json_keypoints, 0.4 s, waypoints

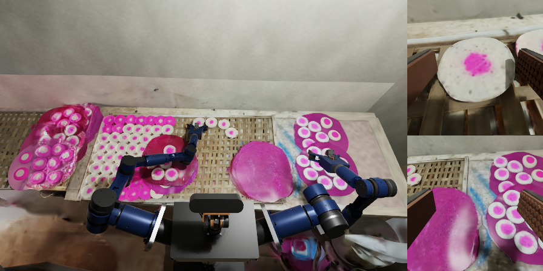R 318 -506 354, 76 3 -65, -2 -100 -7, 75. L 705 75 27, 88 -10 -46, -12 -99 -1, 75. Camera -188 32 1352, 51 0 -86, 1 -100 0
{"right": {"points": [227.4, -509.0, 433.0, 319.0, -458.2, 357.7, 317.0, -553.1, 351.3]}, "left": {"points": [599.9, 87.2, 82.5, 699.7, 27.8, 26.4, 711.2, 121.8, 27.2]}}

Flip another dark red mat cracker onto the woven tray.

{"right": {"points": [227.2, -509.0, 432.9, 319.0, -458.2, 357.7, 317.0, -553.1, 351.3]}, "left": {"points": [546.4, 115.8, 127.0, 634.7, 61.1, 50.3, 665.3, 144.2, 85.6]}}
